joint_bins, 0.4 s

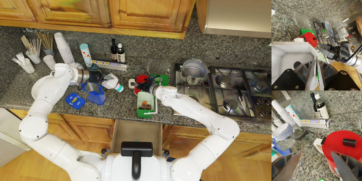R joints 8 -37 -7 -108 130 17 -27, 575 -12 188, 66 55 -51, 39 -83 -38, 58. L joints -47 -34 51 -75 -134 58 -35, 531 162 283, 31 -82 -49, -37 -58 73, 3. Camera -104 6 1113, 55 1 -83, 3 -100 1

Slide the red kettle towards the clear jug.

128 61 136 136 149 93 22 191 85 98 179 143 168 132 92 0
